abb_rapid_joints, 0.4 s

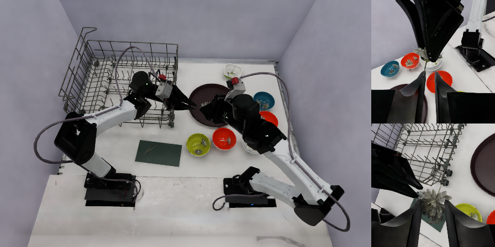R joints 42 50 61 -31 7 33, 217 -99 314, 75 54 -37, 35 -81 -47, 33. L joints -34 89 58 46 73 1, 227 -47 311, -31 -95 8, -92 28 -26, 13. Camera -199 -21 976, 47 0 -88, 4 -100 2
T_ROB_R: MoveAbsJ [42.4,50.4,60.6,-31.4,6.5,33.5], vmax, fine, tool0;
T_ROB_R: g_MoveTo 33.0;
T_ROB_L: MoveAbsJ [-34.5,89.5,58.1,45.7,73.0,1.3], vmax, fine, tool0;
T_ROB_L: g_MoveTo 12.7;

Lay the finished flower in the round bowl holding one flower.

T_ROB_R: MoveAbsJ [50.6,48.7,52.4,-36.5,29.0,38.5], vmax, fine, tool0;
T_ROB_R: g_MoveTo 27.1;
T_ROB_L: MoveAbsJ [-42.0,79.5,49.7,32.1,53.1,-1.3], vmax, fine, tool0;
T_ROB_L: g_MoveTo 13.0;
